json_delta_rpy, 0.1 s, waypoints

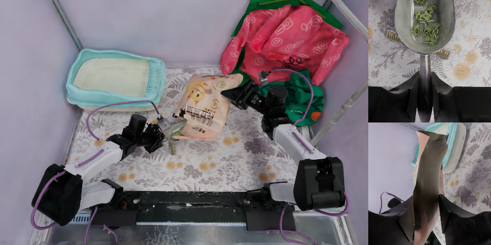R 356 -136 270, 70 71 -11, 24 -37 -90, 36. L 234 134 84, 41 -61 -68, -83 -56 0, 18. Camera -177 7 959, 51 2 -86, 1 -100 -2

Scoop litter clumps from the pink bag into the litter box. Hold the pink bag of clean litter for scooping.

{"right": {"position": {"x": 20.3, "y": -34.4, "z": -49.8}, "rotation": {"roll": 10.6, "pitch": 11.9, "yaw": -0.1}, "grip": 0.00}, "left": {"position": {"x": -40.9, "y": 6.9, "z": -1.9}, "rotation": {"roll": -1.8, "pitch": -1.5, "yaw": 8.9}, "grip": 0.00}}
